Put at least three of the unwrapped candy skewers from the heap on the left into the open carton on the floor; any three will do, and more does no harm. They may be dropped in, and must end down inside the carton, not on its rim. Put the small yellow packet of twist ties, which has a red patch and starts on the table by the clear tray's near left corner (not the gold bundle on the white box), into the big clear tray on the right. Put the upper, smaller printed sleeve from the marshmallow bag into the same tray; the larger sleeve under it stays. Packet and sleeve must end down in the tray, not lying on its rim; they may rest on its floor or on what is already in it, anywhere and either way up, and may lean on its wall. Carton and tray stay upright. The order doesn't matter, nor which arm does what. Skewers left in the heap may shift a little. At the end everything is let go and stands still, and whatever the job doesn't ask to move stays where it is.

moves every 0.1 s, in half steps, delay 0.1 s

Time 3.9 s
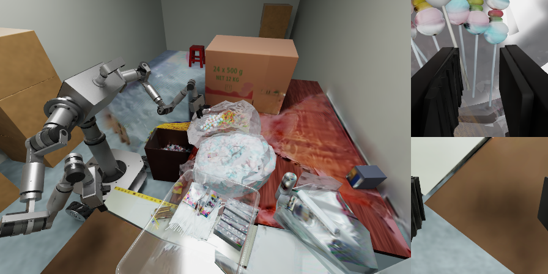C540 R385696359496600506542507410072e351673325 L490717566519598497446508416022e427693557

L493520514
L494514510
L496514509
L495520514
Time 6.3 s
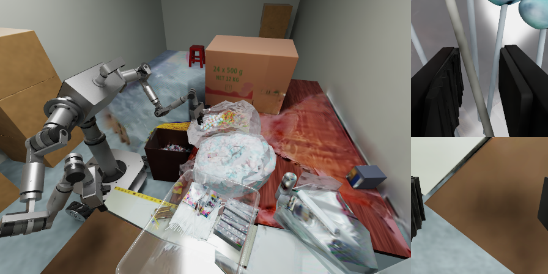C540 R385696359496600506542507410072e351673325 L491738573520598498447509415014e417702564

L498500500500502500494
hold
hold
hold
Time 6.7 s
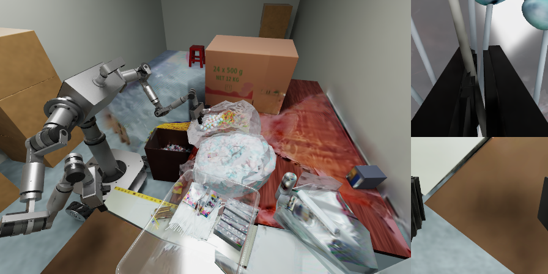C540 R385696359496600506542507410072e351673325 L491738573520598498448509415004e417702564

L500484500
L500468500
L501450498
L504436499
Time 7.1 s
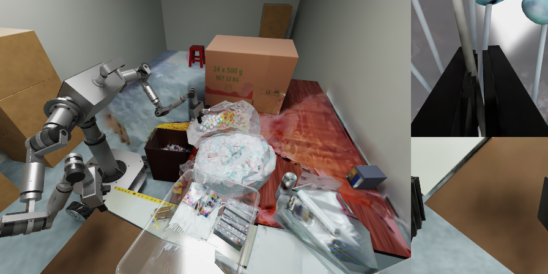C540 R385696359496600506542507410072e351673325 L489735572519598497446508416003e419701563

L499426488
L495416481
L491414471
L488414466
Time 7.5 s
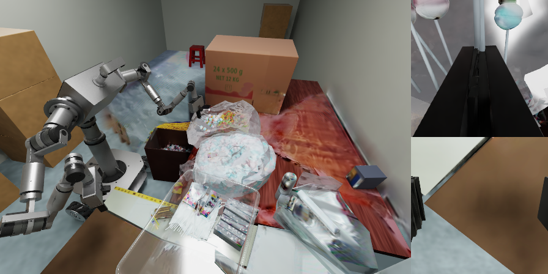C540 R385696359496600506542507410072e351673325 L488719569518598497445508417000e426695560

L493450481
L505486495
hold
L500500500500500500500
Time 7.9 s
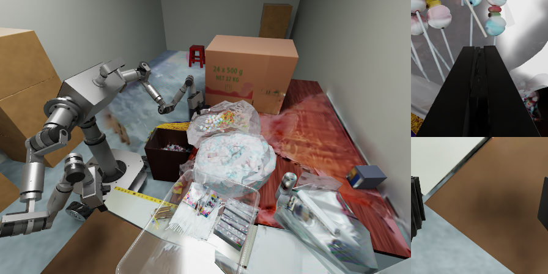C540 R385696359496600506542507410072e351673325 L487709566520598497446508417000e430690556

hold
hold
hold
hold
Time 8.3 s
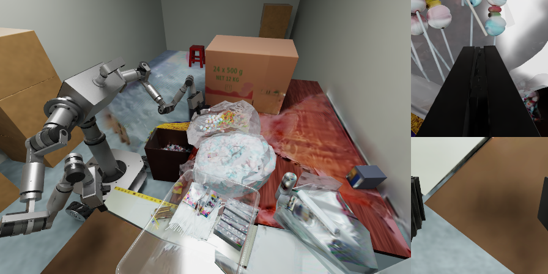C540 R385696359496600506542507410072e351673325 L487709566520598497446508417000e430690556

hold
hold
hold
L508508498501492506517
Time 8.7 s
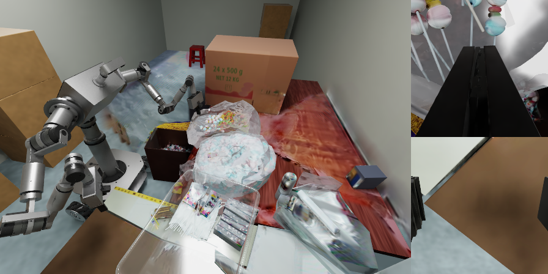C540 R385696359496600506542507410072e351673325 L487709566520598497446508416000e431690556

L516518496501482514517
L512512497500488510506
L512512497500488508500
L513518495501482512500
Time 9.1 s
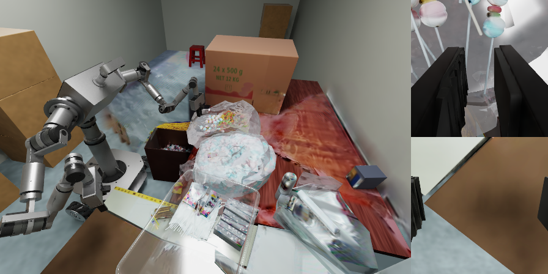C540 R385696359496600506542507410072e351673325 L489712565512599499453505412016e432688555

L509510496500488510500
L512510497500488510500
L516518496501482514500
L510512498502488508500
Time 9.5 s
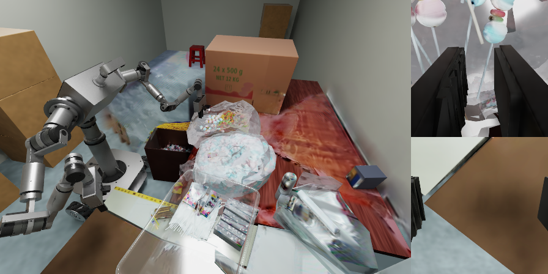C540 R385696359496600506542507410072e351673325 L492716564504600501464502407016e435684554

L510512498502488508500
L514518497501482514500
L510510498500488510500
L512510497500488508500
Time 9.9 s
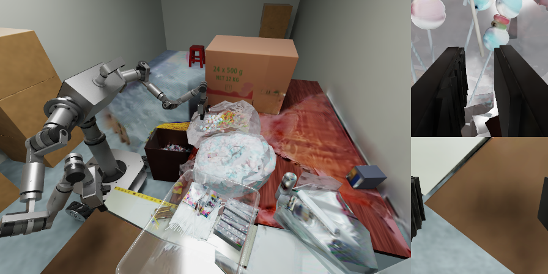C540 R385696359496600506542507410072e351673325 L495719563495600502474501404016e439680554

L515518494501482514500
L510512498500488510500
L506514499500490508500
L508522498501484512500
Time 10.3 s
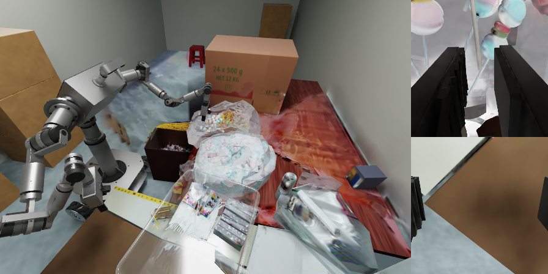C540 R385696359496600506542507410072e351673325 L497722563487599502484500401016e443676555

L506514499502488508500
L502514500
L501524498
L501514498
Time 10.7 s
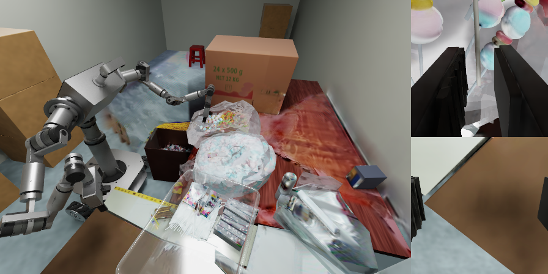C540 R385696359496600506542507410072e351673325 L499725562484599501491500400016e445674556

L496516501
L496524501
L496518501
L496512501
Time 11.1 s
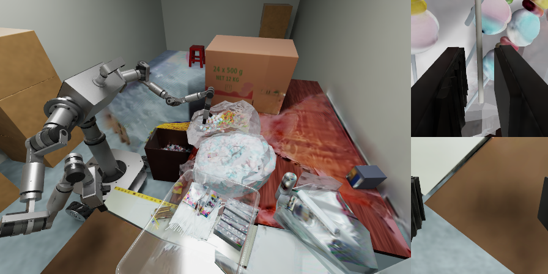C540 R385696359496600506542507410072e351673325 L498729563484599502491500400016e444676557

L498512500
L498508500498500500483
L498502500500500500483
hold
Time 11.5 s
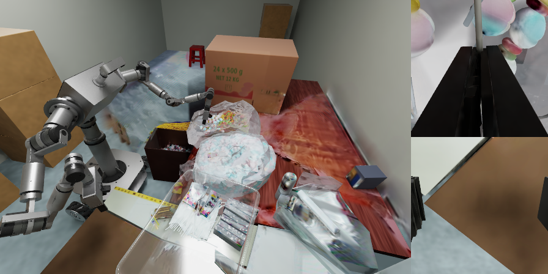C540 R385696359496600506542507410072e351673325 L498731563483599501491500400001e443677557

hold
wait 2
L501488496
L500476490
L498464484
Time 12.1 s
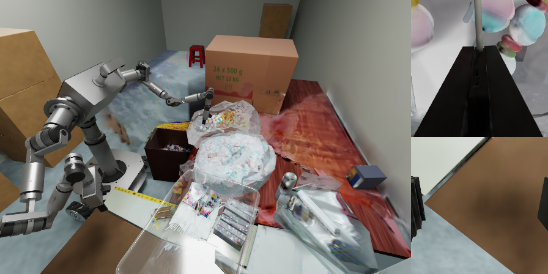C540 R385696359496600506542507410072e351673325 L497730563483598502491500400000e443677557

L500454482
L500452482
L498450482
L493436489
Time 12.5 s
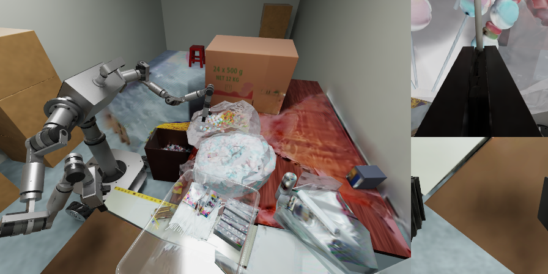C540 R385696359496600506542507410072e351673325 L496721559483598502491500400000e445673554

L488424495
L487420497
L485418499
L494452499
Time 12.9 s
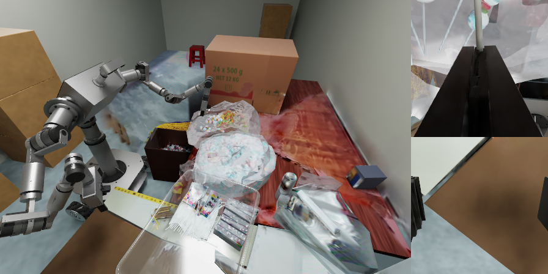C540 R385696359496600506542507410072e351673325 L493705558482598502491500400000e447667551

L502488500
hold
hold
hold
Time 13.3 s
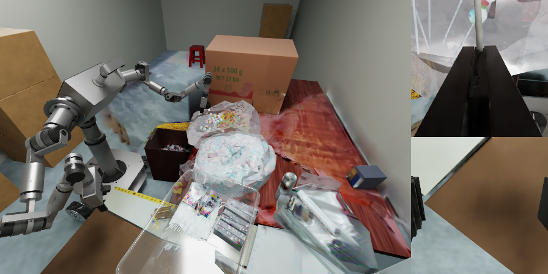C540 R385696359496600506542507410072e351673325 L493700558483599501492500400000e447664550

L498502500500502500500e500502500
L494506501500506500500e495508497
L486510503500510498500e488516493
L479516505500514498500e479526489
L473522509501518498500e472532486
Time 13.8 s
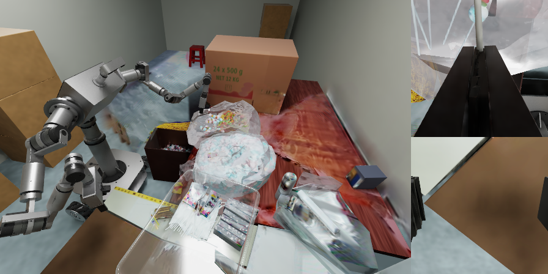C540 R385696359496600506542507410072e351673325 L491702558484599502485500401000e445667549

L465526510501522496500e466540486
L455528511501524496500e459544483
L446532515501524498500e453546485
L438534517500524500500e449548486
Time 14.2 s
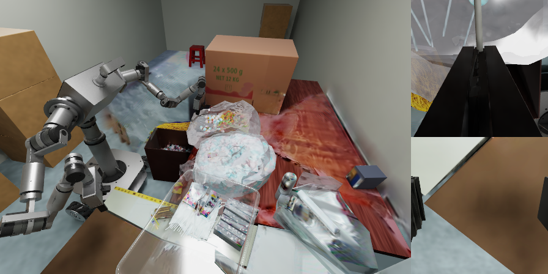C540 R385696359496600506542507410072e351673325 L483707561488599505469501405000e438675546

L430536519500526500500e445548486
L425538522500526502500e439548488
L415538525499524504500e436546491
L412534526499522504500e437542493
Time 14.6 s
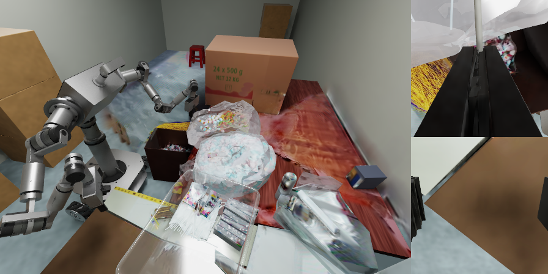C540 R385696359496600506542507410072e351673325 L468714566489599508450501413000e426685543

L410534526499522504500e435540493
L413530525497520505500e437534497
L415526525498516507500e442530500
L421522523498514507500e447524501
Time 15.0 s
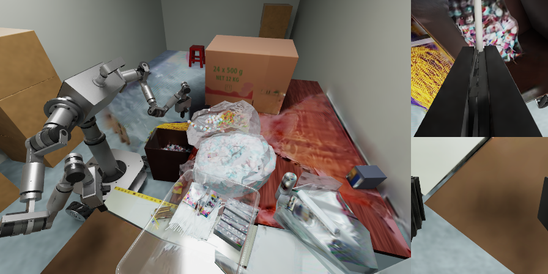C540 R385696359496600506542507410072e351673325 L449721571487599508437498422000e413693542

L427520520497512505500e452520499
L442514516497510505500e461514499
L457510510499508504500e473510500
L477506506e484506502
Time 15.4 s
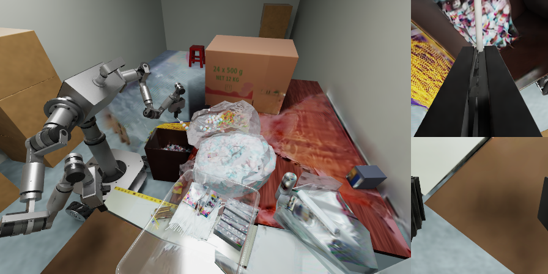C540 R385696359496600506542507410072e351673325 L436724575484598507431494428000e404697541

L490502502e494502501
hold
hold
hold
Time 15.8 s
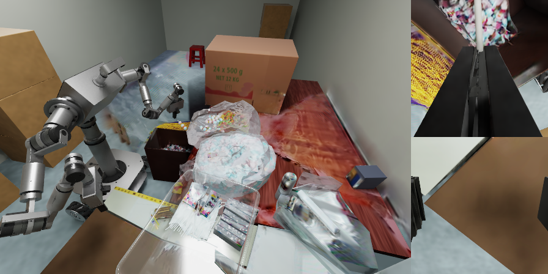C540 R385696359496600506542507410072e351673325 L433725576483598508430494429000e402697542

hold
L500500500498500500540
L500500500498500500540
L500500500500500500517
hold
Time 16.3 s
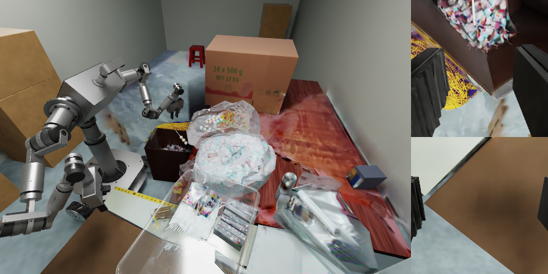C540 R385696359496600506542507410072e351673325 L433725575483598507430493429039e402697542

hold
hold
hold
hold
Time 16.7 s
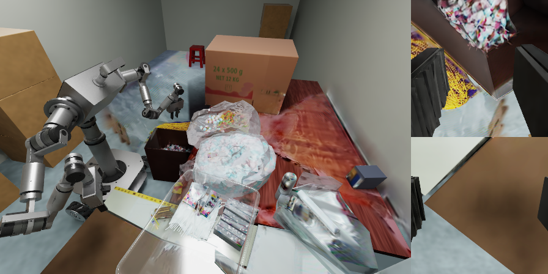C540 R385696359496600506542507410072e351673325 L433725575483598507430493429039e402697542

hold
hold
hold
hold
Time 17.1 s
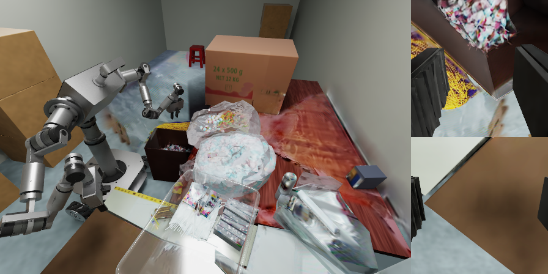C540 R385696359496600506542507410072e351673325 L433725575483598507430493429039e402697541

L520498497501500496500e508496498
L574490484501498487500e530482489
L635478463500498475500e556462478
L684460443496496466500e573444470
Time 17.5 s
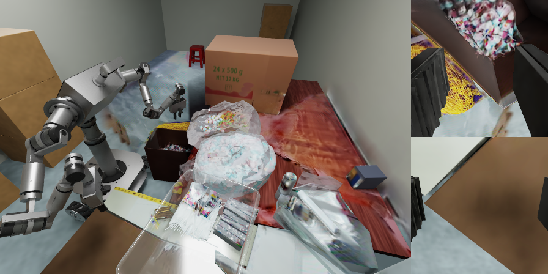C540 R385696359496600506542507410072e351673325 L444724573490599508430499428039e406694540

L708442423491494461500e583430470
L703426412484492461500e578424475
L680416411481494463500e569424479
L640424425483494471500e554436485
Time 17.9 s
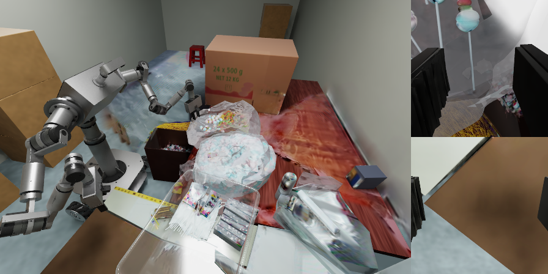C540 R385696359496600506542507410072e351673325 L487711556518598500436512424039e421681534

L579452452488496484500e531460492
L529480483495500495500e512484497
L505496497
hold
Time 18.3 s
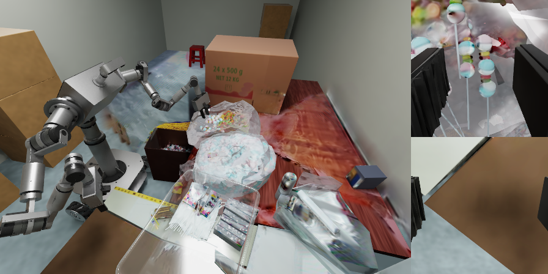C540 R385696359496600506542507410072e351673325 L502702548529596494439513422039e428673533

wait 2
L505510503499500504500
L512520505498500509500
L509512504
L509512504499500506500
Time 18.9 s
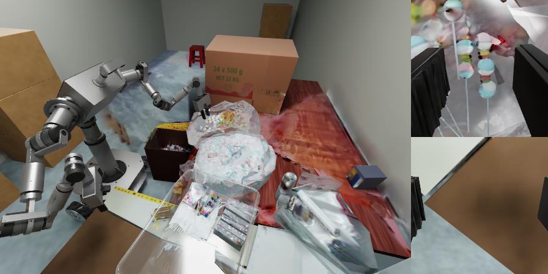C540 R385696359496600506542507410072e351673325 L503705549525597493438510422039e430672534

L512520507498500509500e522504523
L510514506e515506521
L510512506499500504495
L512520507500502508495
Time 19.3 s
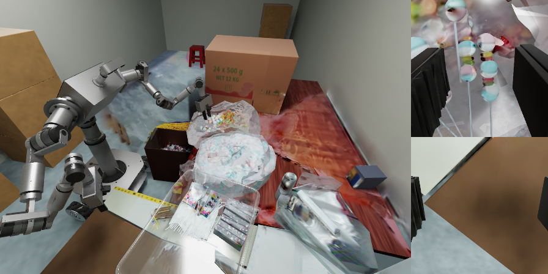C540 R385696359496600506542507410072e351673325 L505708549521597491438506422038e434672538

L510512506499500506500
L509512504499500506500
L512518505498500509500
L507512504498500507500
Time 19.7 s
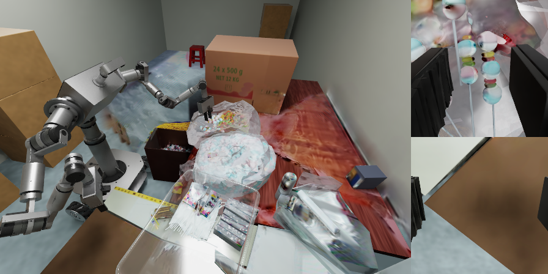C540 R385696359496600506542507410072e351673325 L507712551515599491437503423035e437671540

L509512504499500506500
L514520505500502508500
L509512504
L507510504497500505494
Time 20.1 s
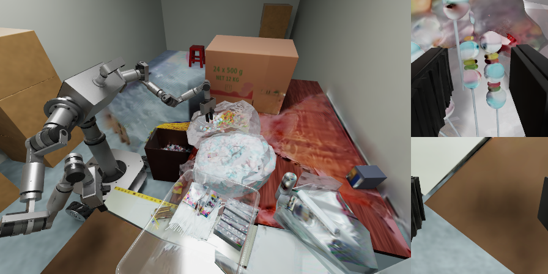C540 R385696359496600506542507410072e351673325 L510715552509599491436499423035e441670543

L510516506498500507494
L510514506499500506500
L507512504499500506500
L507512504499500504500
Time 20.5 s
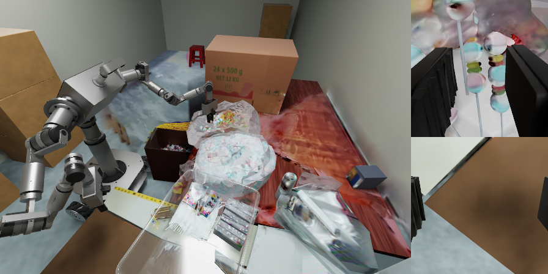C540 R385696359496600506542507410072e351673325 L511718552505599489436495423030e443668546

L509510504499500504500
L507510502499500504500
L507508502499500504500
L507508502499500504500
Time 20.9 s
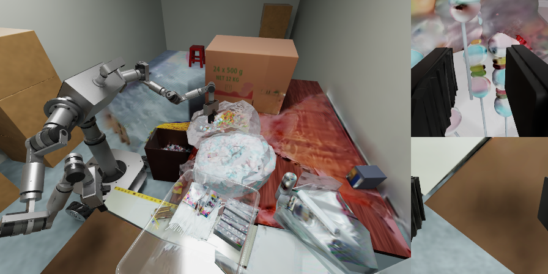C540 R385696359496600506542507410072e351673325 L513720553501599489436492424030e446667549

L505508503
L505506503499500502500
L505506503499500504500
L505506503
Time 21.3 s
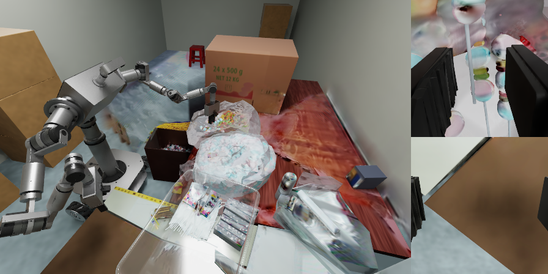C540 R385696359496600506542507410072e351673325 L514722554499599488436490424030e448666551

L502504501
L502504501499500502494
L502504501499500502494
L502502501
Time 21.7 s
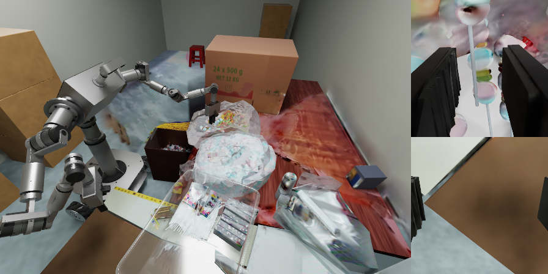C540 R385696359496600506542507410072e351673325 L515723554497599488436489424025e449665553

L502502500500500502500
L502504501
L502504501
L502504501499500502500
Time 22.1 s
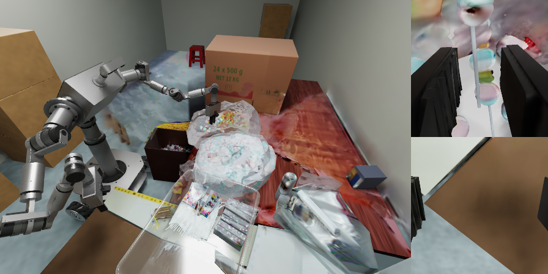C540 R385696359496600506542507410072e351673325 L515724554496599488436488424024e450664554

L502504501
L502502501
L502502500500500502500
L504502501
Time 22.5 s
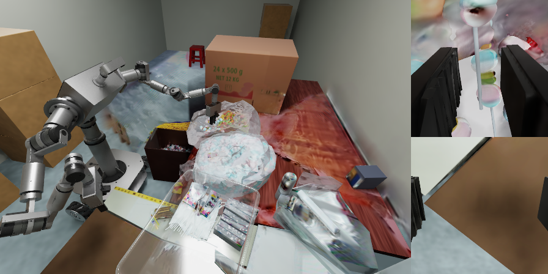C540 R385696359496600506542507410072e351673325 L516725555495599487436487424024e451664555

L504502501499500502500
hold
hold
hold
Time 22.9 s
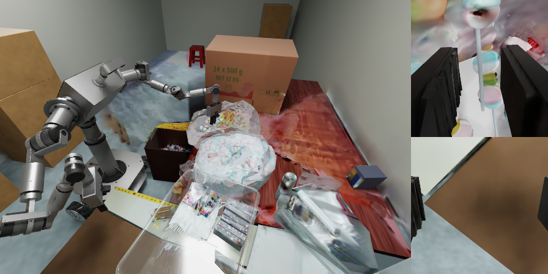C540 R385696359496600506542507410072e351673325 L516725555494599487436486424024e452662556

hold
hold
L498512499500498500490
L498524499502498501490
L498518499
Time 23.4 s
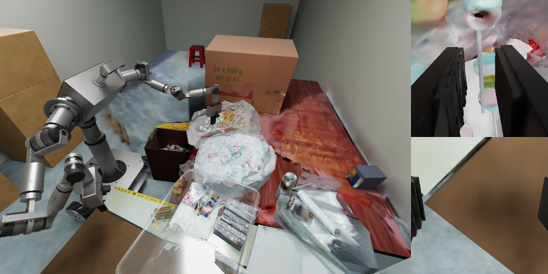C540 R385696359496600506542507410072e351673325 L517726555494599487437486424016e452663557

L498518499
L498526499500498500500
L498516499
L498518499500498502500
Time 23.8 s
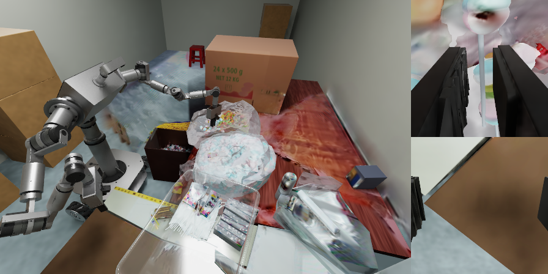C540 R385696359496600506542507410072e351673325 L516731554494599487438486423015e451665557

L498524499
L498516499
L498510500
L498512499
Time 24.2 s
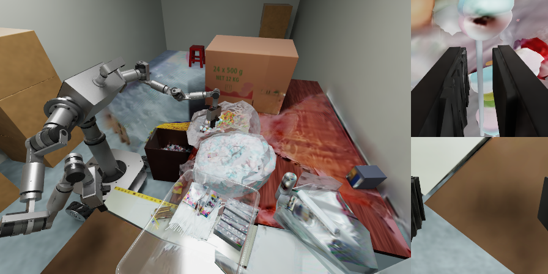C540 R385696359496600506542507410072e351673325 L516734554493599487439486422014e451665558

L500508498500500500485
L500504500500500500485
L493510504
hold
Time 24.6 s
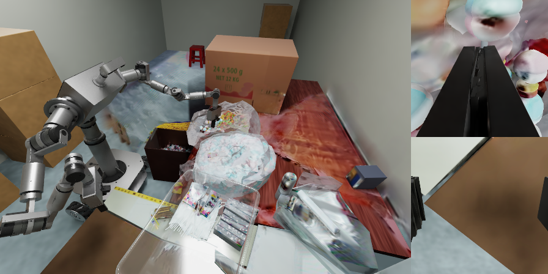C540 R385696359496600506542507410072e351673325 L517734555495599487439487422000e451666558

hold
L498486499
L498470499
L500452500
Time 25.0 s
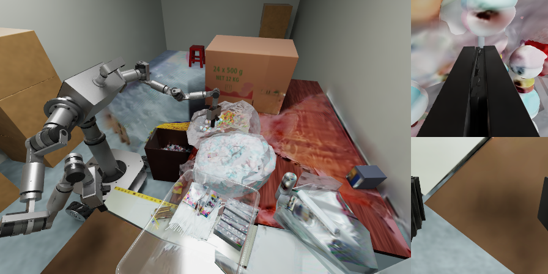C540 R385696359496600506542507410072e351673325 L516733554493599487439486422000e451665557

L500436500
L495432497
L488430495501500496500
L473426490503498487500
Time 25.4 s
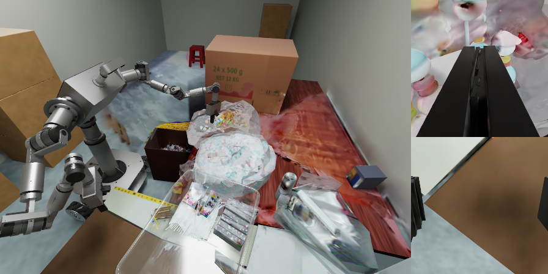C540 R385696359496600506542507410072e351673325 L514720554493599488439486422000e451662553

L459422485503498479500
L455424484503498477500
L448426482505500478500
L470458489503500487500
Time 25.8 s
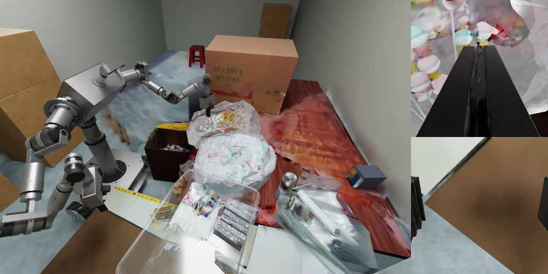C540 R385696359496600506542507410072e351673325 L505703552507599490439497421000e443664542

L495492497
hold
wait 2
L504506501502500501500e502500501
L517518502509500502500e506500507
